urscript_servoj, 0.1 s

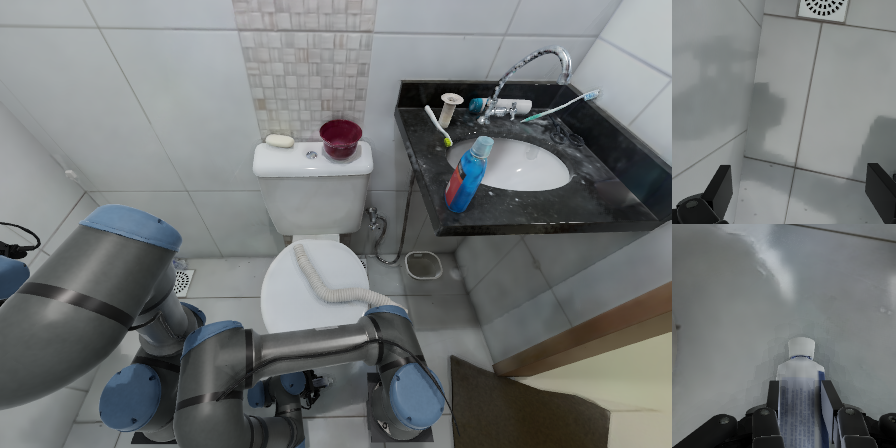R joints 12 -164 -121 -28 85 175, 106 -79 41, 21 -65 -73, -95 -31 0, 30. L joints -9 -75 -127 -59 86 69, 213 666 583, 10 14 -99, 19 -97 -12, 88. Camera -76 -115 1300, 62 -2 -78, -1 -100 2
servoj([0.2122, -2.8610, -2.1187, -0.4835, 1.4913, 3.0490]) # right
rq_move(168) # right
servoj([-0.1594, -1.3039, -2.2188, -1.0321, 1.4984, 1.1999]) # left
rq_move(0) # left

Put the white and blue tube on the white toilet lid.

servoj([0.2451, -2.7613, -2.1742, -0.5012, 1.5220, 3.1095]) # right
rq_move(255) # right
